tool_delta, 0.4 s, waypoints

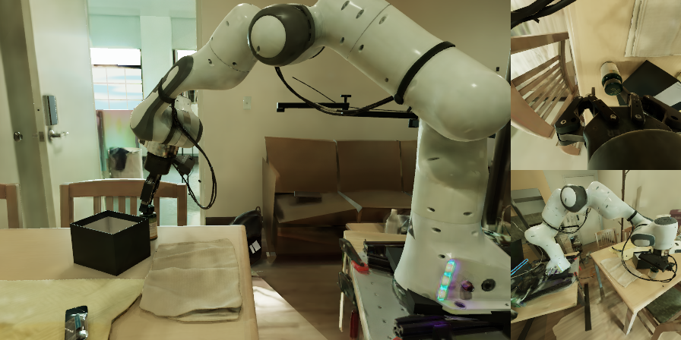R -327 332 965, -31 95 -2, 9 1 -100, 62. Camera 434, 0 22 98, 100 -2 0

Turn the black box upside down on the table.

R504545446492486538498
